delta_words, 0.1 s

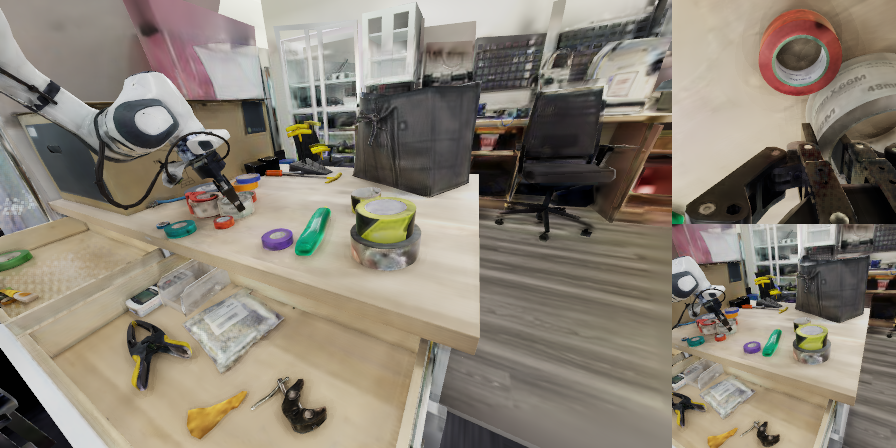R -296 244 643, 28 94 18, -54 0 84, 17. Camera 281, -3 44 90, 100 7 0

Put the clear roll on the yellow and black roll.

R up 33 away 1 tipaway 0 close 17
